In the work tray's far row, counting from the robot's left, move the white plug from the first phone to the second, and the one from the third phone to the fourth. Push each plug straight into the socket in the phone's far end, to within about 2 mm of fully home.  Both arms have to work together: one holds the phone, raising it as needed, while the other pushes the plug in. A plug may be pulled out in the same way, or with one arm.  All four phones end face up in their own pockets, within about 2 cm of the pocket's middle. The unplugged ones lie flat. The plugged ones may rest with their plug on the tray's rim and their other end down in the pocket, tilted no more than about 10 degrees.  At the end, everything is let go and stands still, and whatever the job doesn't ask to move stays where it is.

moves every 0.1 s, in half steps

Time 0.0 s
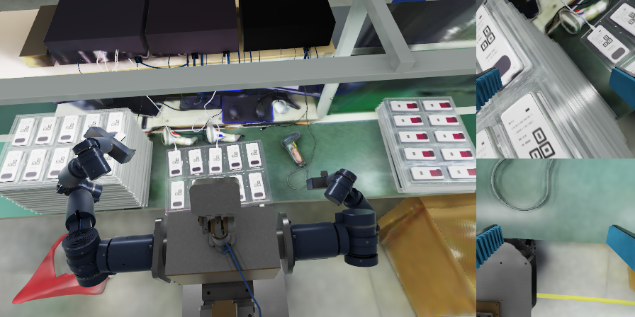C561 R587808379493595530599504511091e626787331 L383752399496583556580536452092e346742349

R488498505500500504500 L499490506
R471494512499500508500 L495478510
R438486523500500518493e496490526 L491468531512504497500e462470481
R411480533500500528493e491488531 L490464551523510494500e447484463
R394474541499498534490 L482472571537514489500
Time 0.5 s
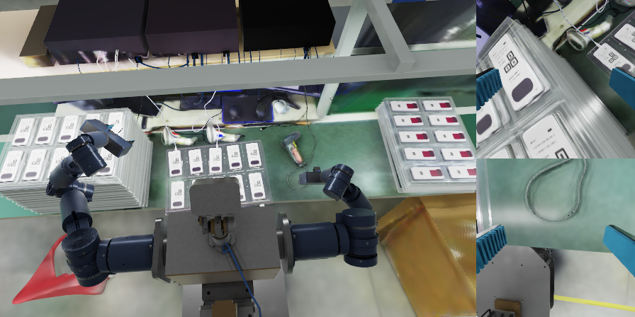C561 R573805384479593529598519510083e623786335 L382745409503574567579539453092e341741344

R378470546501500538492 L481480587552518484500
R372470545501500540489 L494494574550512484500
R372470545501500540491 L511504559542506483500
R372470545501500540490 L543518534531496487500
R372470545501500540492 L565530514523486488500
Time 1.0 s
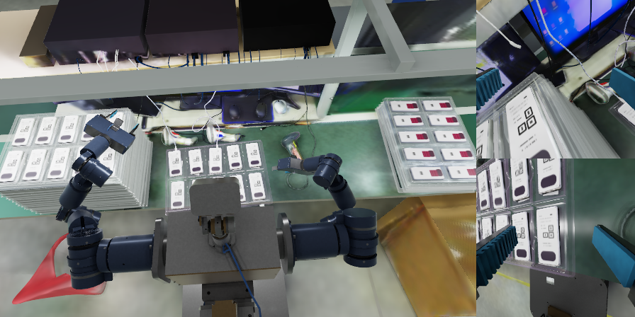C561 R540797396447579529584554508066e607790339 L386744425513542590583545467092e343767331

R374468545499500540489 L591540494515480487500
R372468545499500540491 L604550481507474487500
R372468545500500542490 L598558482503474486500
R372468543501500540492 L585564487501474486500
R378470542499500538490 L563574495495476486500
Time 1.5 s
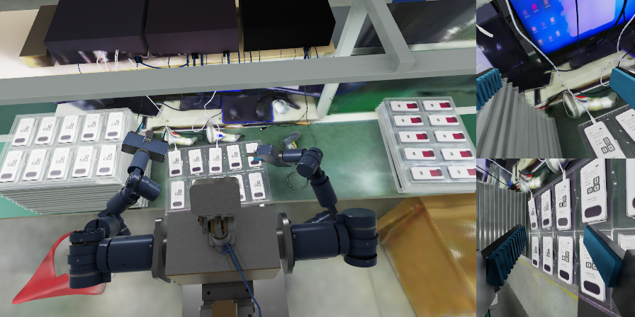C561 R510790407424557530561579507050e592793339 L408756422498535594593535489092e370784334

R382470540501500538492 L546580502491478485500e599548466
R405476532499500530493 L525590512487480485494e582542459
R428482522500500522495 L515600517484482481494
R450486516501500514500 L500604524480482480494
R465490511501500510500 L492608527480484480495
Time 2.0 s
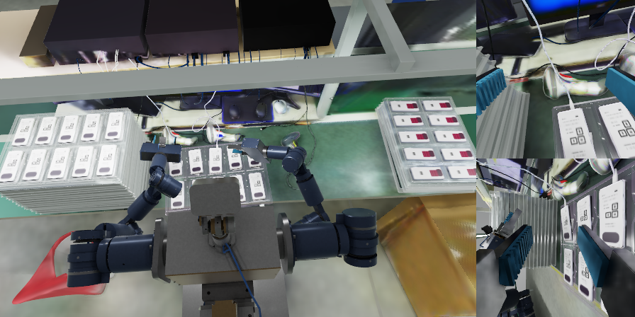C561 R488785415412536530540591506040e580793337 L413784427487549586598517505084e388793326

R479494506501500506500 L490610527480484480494
R488496503 L490610527478484480500
R494498501 L492602527479486482495
R496498500 L492596525481486482500
R496498500 L495576516487492489500
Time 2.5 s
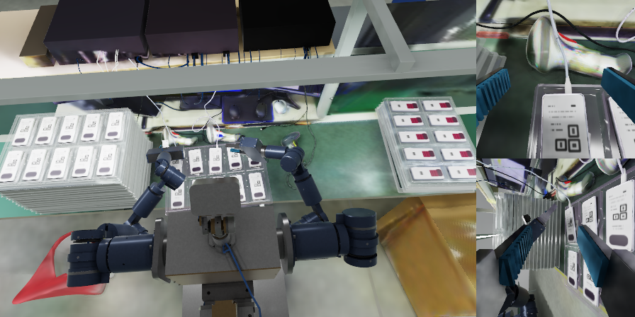C561 R486785416411535531538592506040e579793337 L411810434486565575599503517078e391794324

L497558508495496494500
L498538504
L498528500
L498514500
L498508498
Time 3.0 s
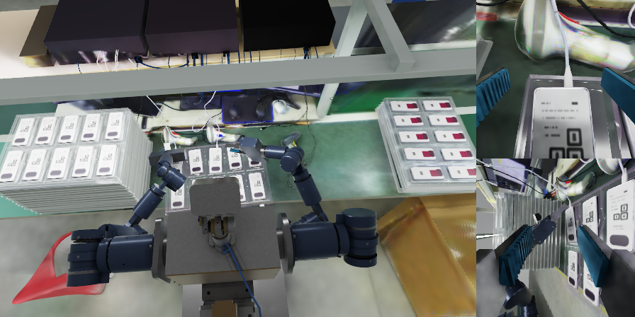C561 R486785416411534530538592506040e578793337 L411819435487567573598499518077e391795322

hold
hold
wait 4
L506508503498500498500
L510518503
L510524503498500496500
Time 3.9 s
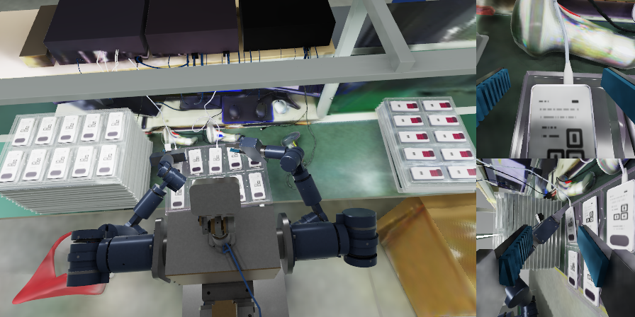C561 R486785416411534530538592506040e578793337 L412822435487568573598499518077e391795322

L508526503
L506520503
L506514501
L518506502
L530502505
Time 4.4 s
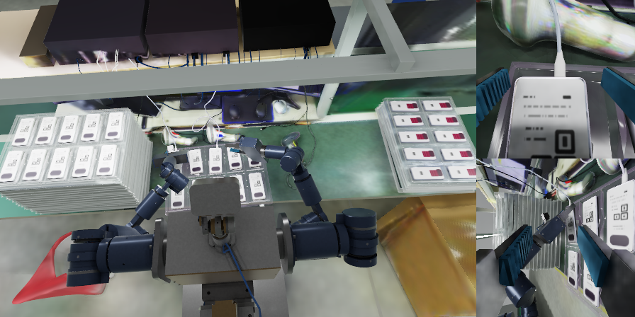C561 R486785416411534530538592506040e578793337 L415826436488568572598498518077e393795322

L528498504
L520498502
L512500501
L508500501
hold
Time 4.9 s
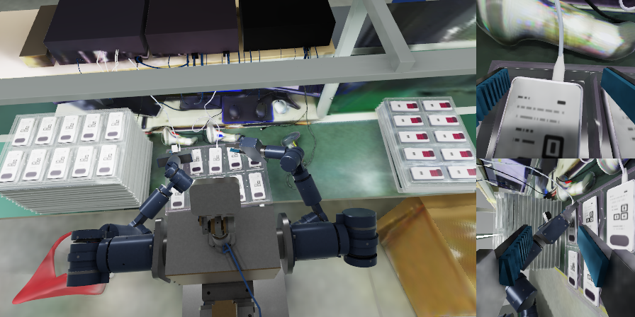C561 R486785416411534530538592506040e578793337 L419826436488568572598498518077e396794323

hold
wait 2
L502500502
L506500503
L506500501
L504500500
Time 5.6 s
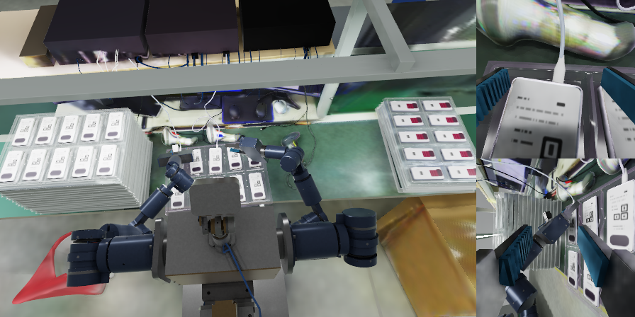C561 R486785416411534530538592506040e578793337 L420826436488568572598498518077e396794323

L500490496
L495482492
L496484476502510500500
L498490458502518502500
L498498452502520504500
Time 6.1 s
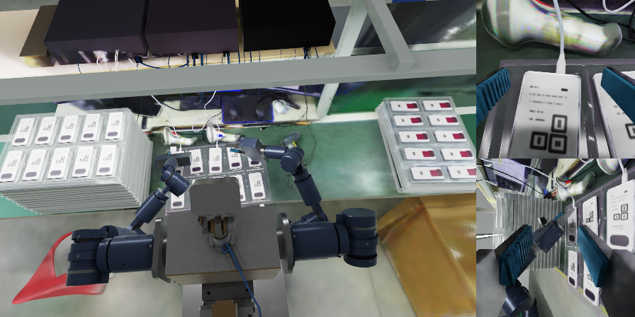C561 R486785416411534530538592506040e578793337 L420822431494567574600498510077e392797319

L498500454502520502500
L499510470500512502500
L499518486
L500512496
L500508500
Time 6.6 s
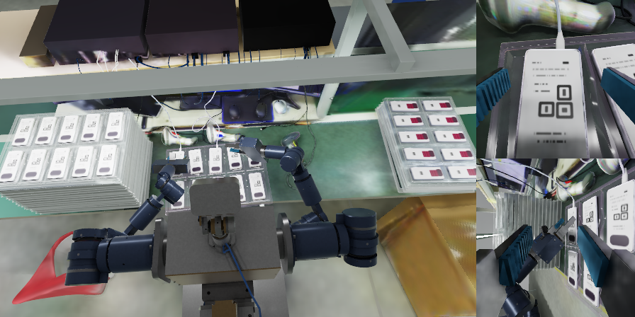C561 R486785416411534530538592506040e578793337 L420824425498567575600500502077e387799313

hold
hold
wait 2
L502508500
L502516502500502498500
L500520502
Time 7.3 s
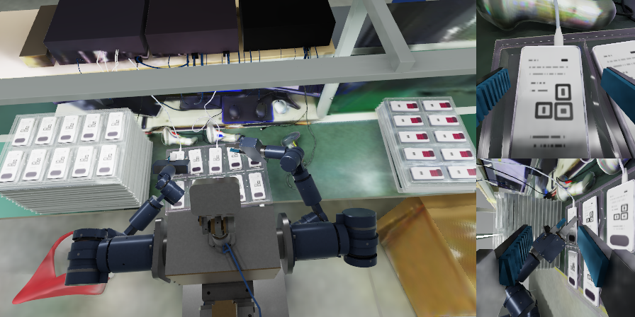C561 R486785416411534530538592506040e578793337 L420826426499566575600499502077e386799313

L500520500
L500514500498500500469
L500508500498500500469
L500502500500500500485
L500500500500500500485
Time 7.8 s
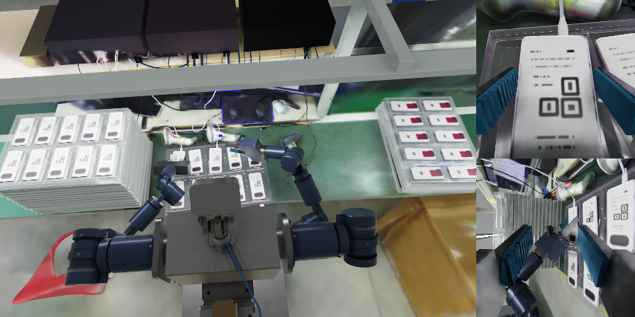C561 R486785416411534530538592506040e578793337 L420829426500567574600499502062e386799312

L500500500500500500485
hold
L500488502
L500474504
L504458504
L506450503
L529448492501508492490
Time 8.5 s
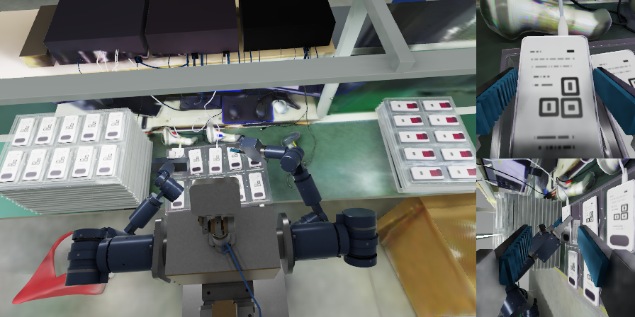C561 R486785416411534530538592506040e578793337 L421820426501567574600498501062e387798315

L548448482503514486490
R490504505 L575442466504520478490
R477508508 L596434456502526472490
R455516514 L600434454502528472490
R436524521 L596438456502526474490
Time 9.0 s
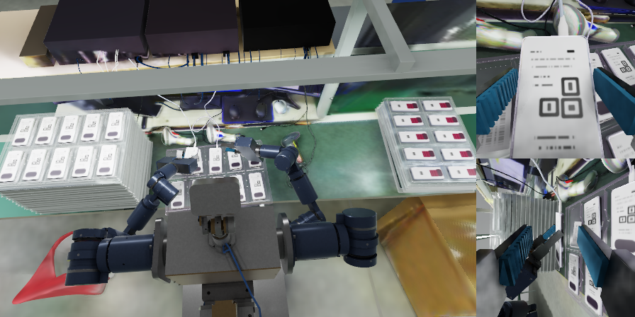C561 R481787418411534530538592506040e576792338 L440806418527563573596480482062e388798315

R440520519 L575452464502520480490
R448516516 L555462473503516484490
R465512513 L538474481503510488490
R475508508 L525484488501506492490
R486504505 L515490493
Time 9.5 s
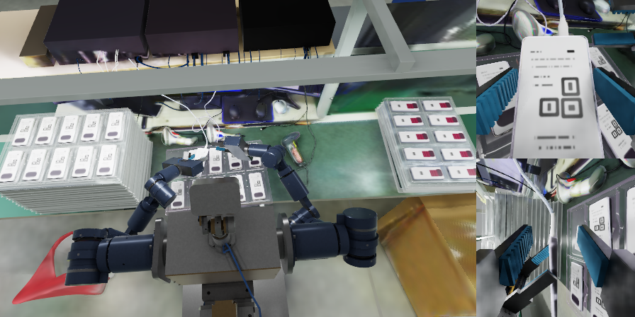C561 R469791422411534530538592506039e569788340 L454797411544557569589467470062e390799314

R492502501e511496511 L508494497500502498490
Re513498509 L504498498
hold
hold
hold
R492504505
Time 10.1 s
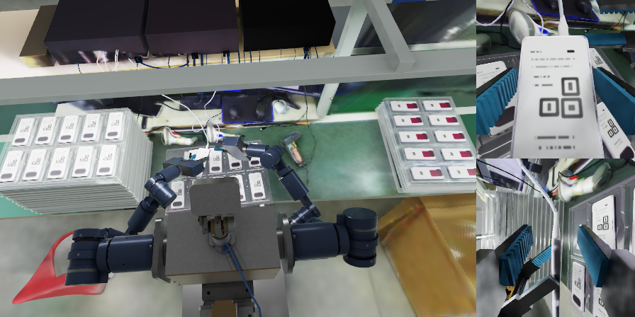C561 R467791421411534530538592507039e570788341 L455796410545556569589467469062e391799314

R483508509
R475510512
R471512514
R477508512498498502500
R483506509e504488518
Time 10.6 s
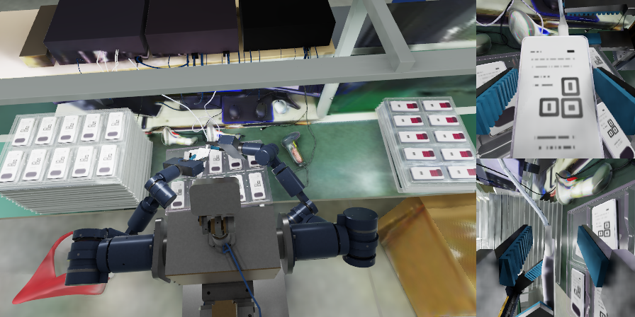C561 R462794425411534529537593506039e567785344 L455796410545556569589467469062e391799314

R490504505500500500460e509492513
R492500499500500500460
R500500502500500500478
R500500500500500500495
R500500500500500500495
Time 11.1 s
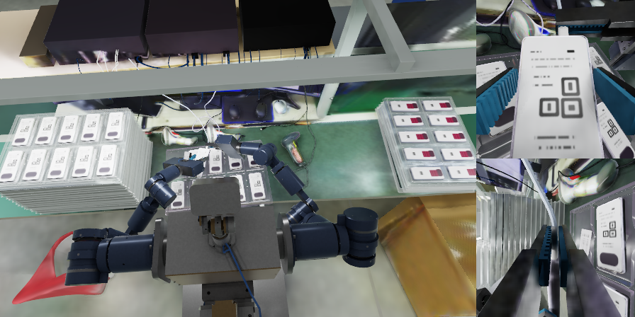C561 R460794425410534529537593506006e567784346 L455796410545556569589467469062e391799314

R500500500500500500495
R501498506
R503498514
R504498518
R506496523
R509494531
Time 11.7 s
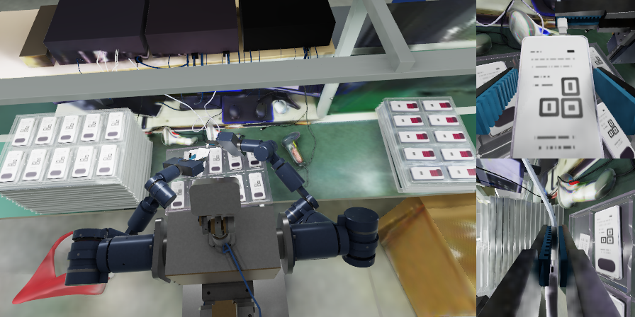C561 R461794429411534529537593506006e568782349 L455796410545556569589467469062e391799314

R509492537
R507492531 L490504505498498504490
R506492523e512482523 L479510508497494506490
R505496514e513488517 L458522517495486512490
R503498508 L438534525492480517490
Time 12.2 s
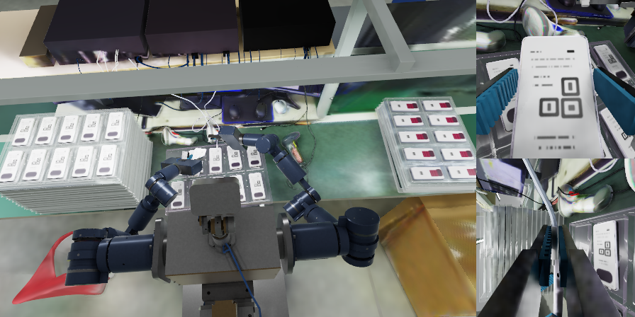C561 R463792435411534529537593506006e569777355 L449800413537561570593472476062e391798316

L419544535492474523490
L404552540490468525490
L400552540490466527490
L402550540490468527490
L423550532492474521490
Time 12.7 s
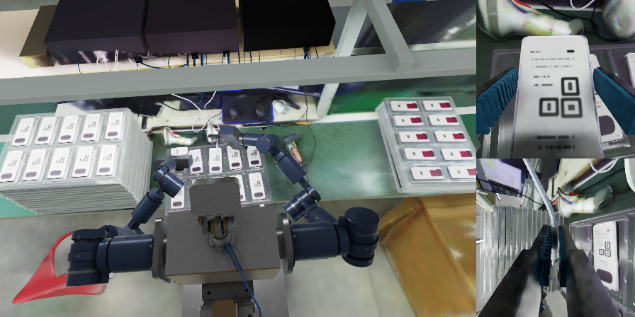C561 R463792436411534529537593506006e569777355 L424813422501572569600493505062e392796321

L442548523493480515490
L467546513495490510490
L483540509500496504490
L494532503
Re510498505 L496522500
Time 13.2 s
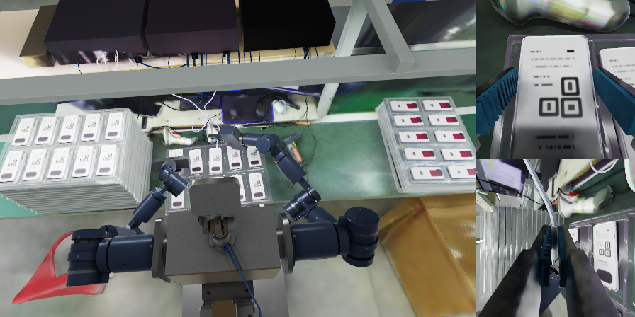C561 R463792435411534529537593506006e569777355 L418824425492574567599500512062e391796320

Re511496507 L498512500
L500508500
hold
hold
hold
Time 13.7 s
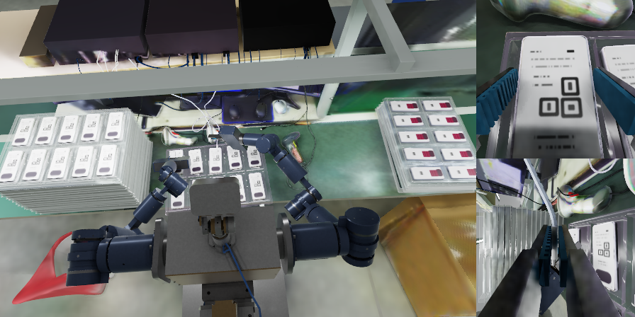C561 R463793436411534529537593506006e571777356 L418825425492574567599499512062e391796320

hold
hold
hold
hold
L498508500498500502490
L498514500
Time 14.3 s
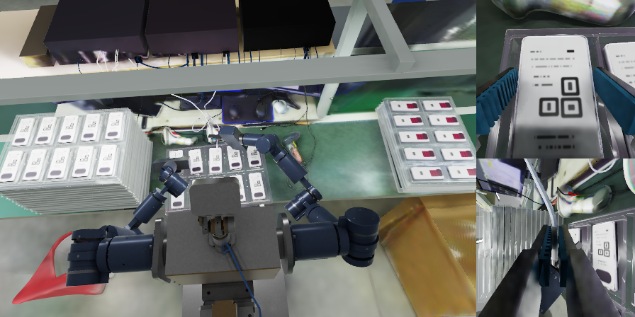C561 R463793436411534529537593506006e571777356 L418826425492574567599500512062e391796320

L498518500
L500520500
L500518500
L500514500
L500510500500500500514
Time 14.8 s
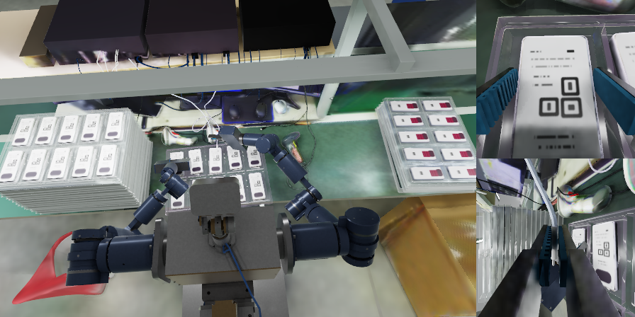C561 R463793436411534529537593506006e571777356 L418830425492574567599500512065e390797318

L500506500500500500508
hold
hold
hold
hold
L500486500
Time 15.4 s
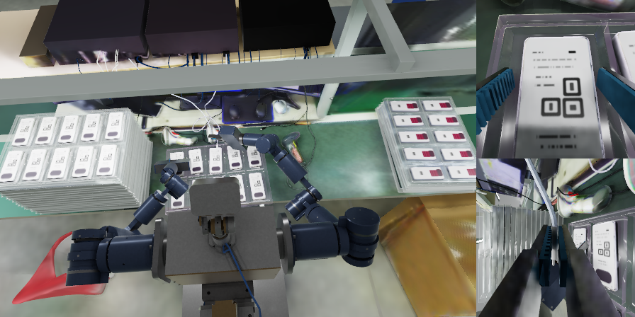C561 R463793436411534529537593506006e571777356 L418830425492574567599500512070e390797318

L500474500
L504456500500498500505
L506442501500498500505
L532456501
L558478501500496500500
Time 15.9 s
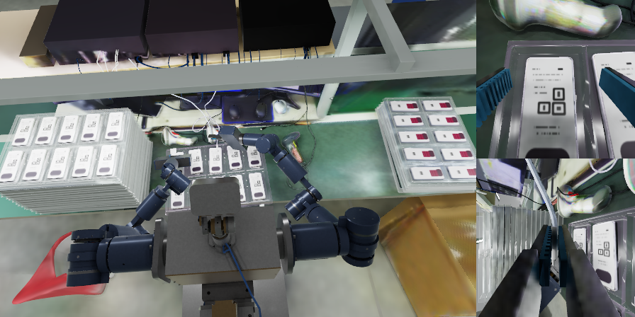C561 R463793436411534529537593506006e571777356 L422820425490574566599500514074e395794323

L584488499498492498500
L598488500498492498500
L578498501
L550508500500498500500
L522518500e503494506
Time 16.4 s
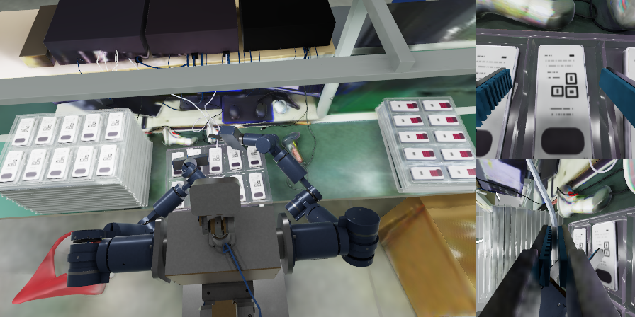C561 R463793436411534529537593506005e571777356 L440821425488575565598500519074e409791326

L508522501e490500505
L500518500
L500510500
hold
hold
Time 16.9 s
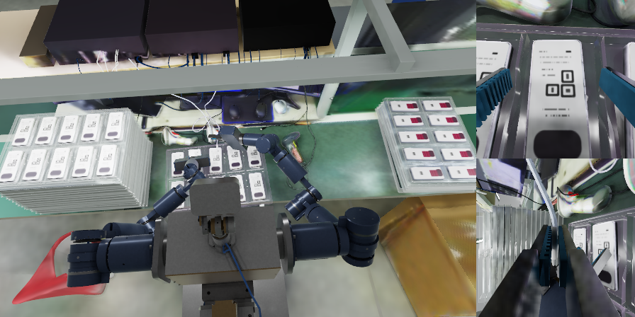C561 R463793436411534529537593506005e571777356 L441823425488575565598500519074e408791327

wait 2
L502510500
L504520498
L504524498500498502500
L502526500
L500522500
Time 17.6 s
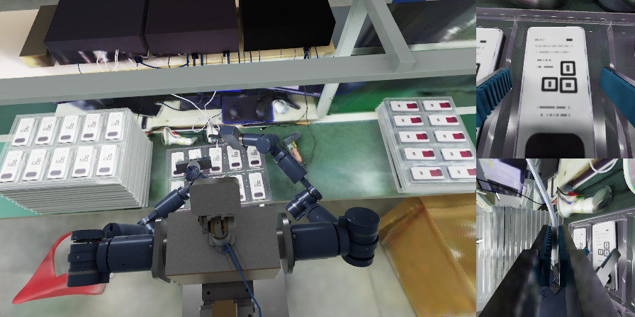C561 R463793436411534529537593506005e571777356 L441829425487575565598500520074e408791326

L500518500
L500512500500500500472
L500508500500500500472
L500502500500500500485
L500500500500500500485
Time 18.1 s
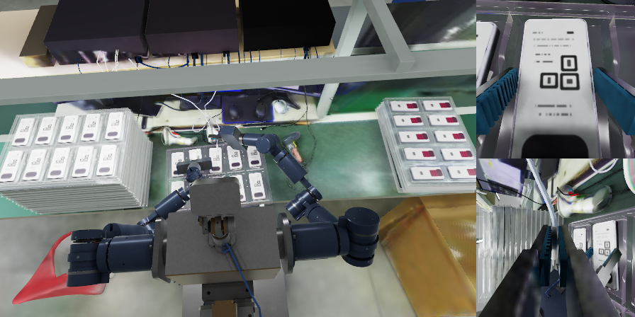C561 R463793436411534529537593506005e571777356 L442831425487575565598500520062e408791325

L500500500500500500485
hold
L500490500
L500478500
L502464498500502498490
L502454498
L509448489504508494490
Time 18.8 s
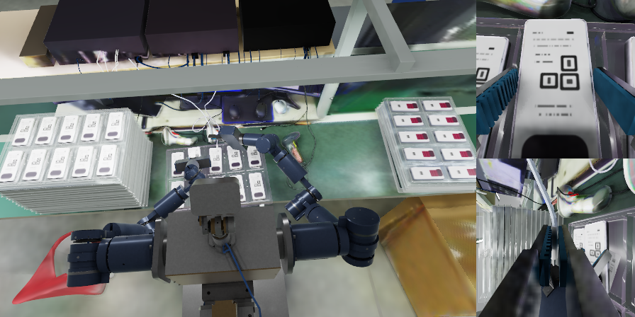C561 R463793436411534529537593506005e571777356 L442823424489575566598499518062e407792325

L514446479507514489490
L524440458510528479490
L535426441515540471490
L535432439513540471490
L533438445512536473490
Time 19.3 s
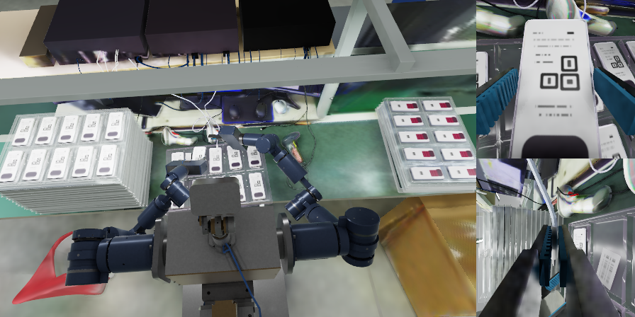C561 R463793436411534529537593506005e571777356 L450805412525566571597477488062e397798317

L524450458510528479490e473518462
L517464469507522485490e487512469
R499502490 L514476479505514488490
R496502480 L509484485503508492490
R494504477 L505492490500506496490
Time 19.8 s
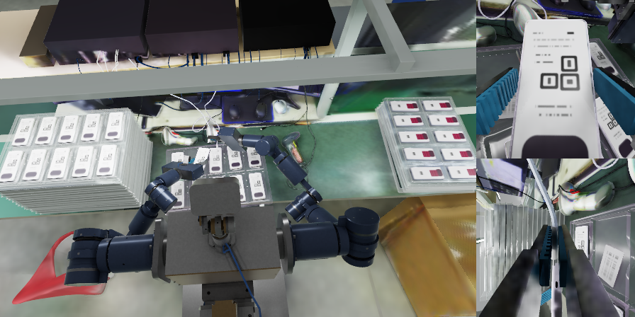C561 R462792433410534529537593506005e571778354 L454797406543558569590467472062e392800311

R496506478 L502496496
R497506486 Le511502493
R499504492 Le513504489
hold
hold
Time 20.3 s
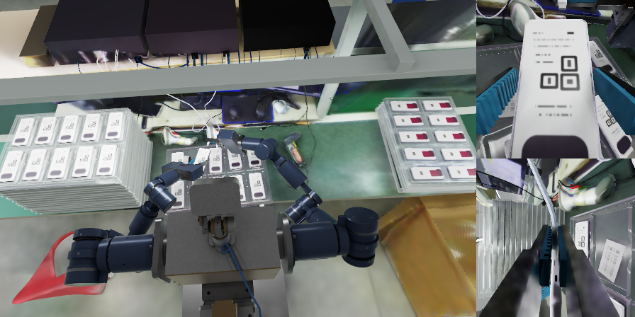C561 R462793430410534529537593506005e571780352 L454797405544558569590467471062e393800311

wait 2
R500502496
R501504490498502502495
R501504490
R499502492
hold
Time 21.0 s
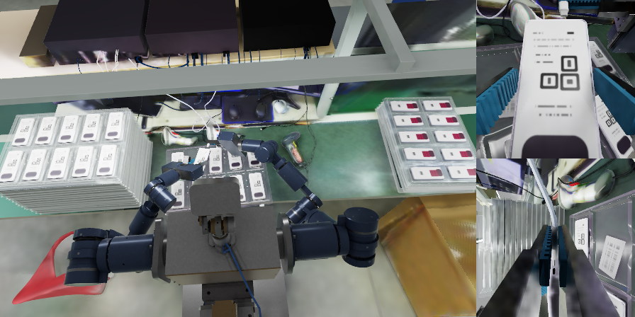C561 R462793429411533530536593505005e571782350 L454797405544558569590467471062e393800311

hold
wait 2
R498502496
R497502490
R497502488
R497504488
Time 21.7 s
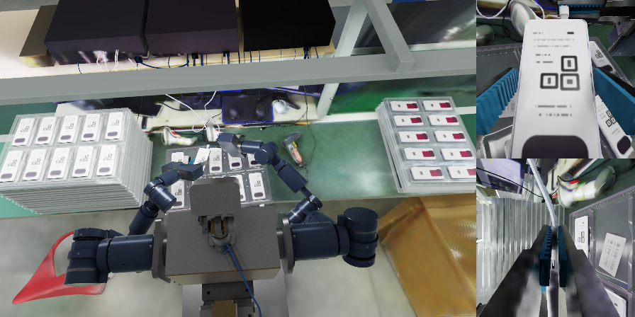C561 R461794427411533530536593505005e572783349 L454797405544558569590468470062e393800311

R497504486
R497504486
R497502490
R497502494
R498502496
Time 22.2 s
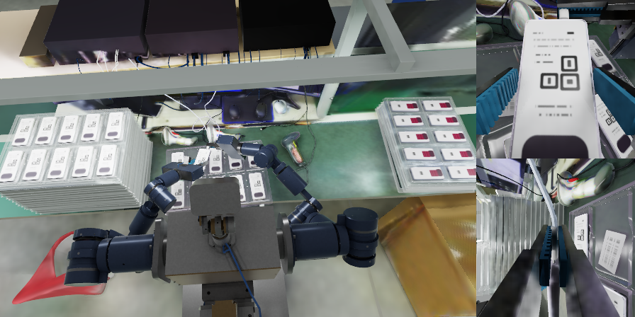C561 R461794425411533531537593505005e572784347 L454797405544558568590467470062e393800310

hold
hold
hold
hold
R502498504500500498514
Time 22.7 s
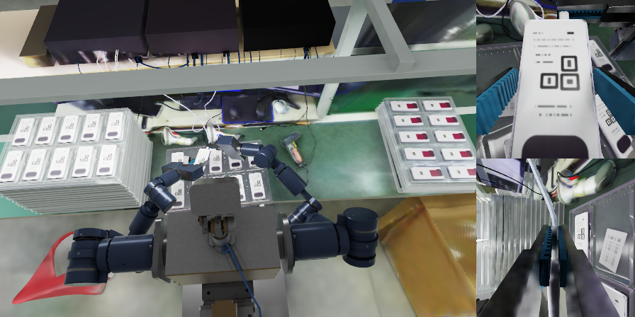C561 R461794424411533530537593505009e572785347 L454797405544558569590467470062e393800310

R501498506500498498514
R512496503500500500515
R520492498500500500509
R543484488500500500515
R564476479500500500512 Le511502491
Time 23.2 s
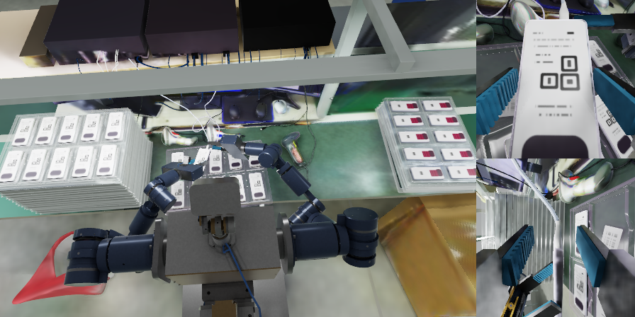C561 R467791422410534529537593505039e575786347 L454797405544558569590467470062e394800310

R564480479 L495506508500494502490e521502492
R556484485 L491512513499490506490
R539488489 L481528531499478516490
R527492492 L472540544496466524490
R514496495 L465550557493458530490
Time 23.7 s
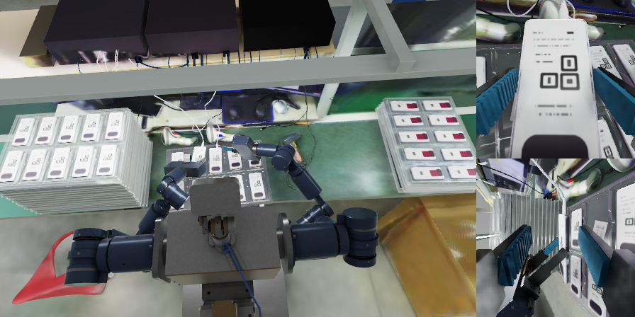C561 R478787419411534529537593506041e583789344 L449803411525563573596477487062e401799311

R506498497 L458558567493452534490
L465556559495458530490e557472535
L472554546496466526490
L484548527497480516490
L495540514499492506490
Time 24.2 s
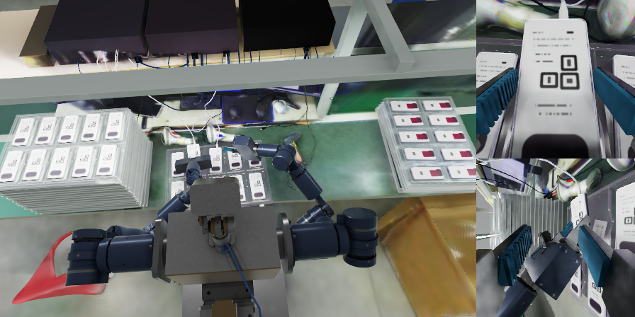C561 R478787419411534529537593506041e584789344 L442818424485568572598500521062e414793319

L498534504e483502507
L500526500e479502508
L498514500
L500508500
hold
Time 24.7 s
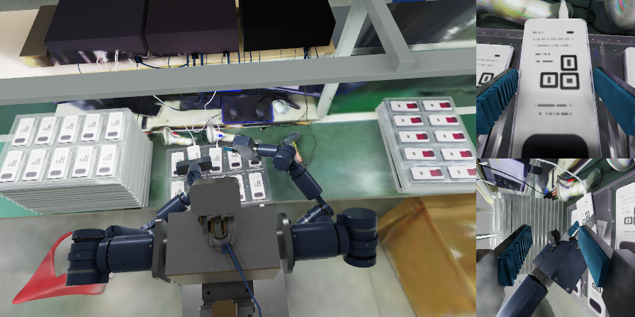C561 R478787419411534529537593506041e584789344 L441823425483567572598500522062e411793320

hold
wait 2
L500506498
L500514496498502502490
L502516498
L502518500
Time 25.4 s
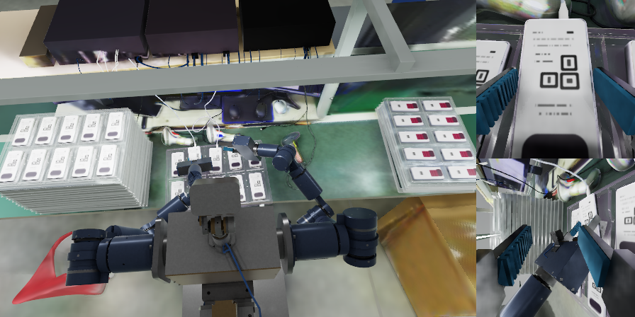C561 R478787419411534529537593506041e584789344 L442826425484568572598501521062e411794320

L500516500
L500514500
L500510500500500500514
L500506500500500500511
hold
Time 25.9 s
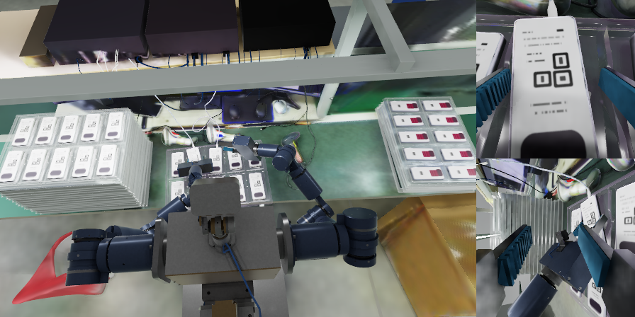C561 R478787419411534529537593506041e584789344 L442828425484568572598501521073e410794320

hold
hold
hold
L500488498
L500476500
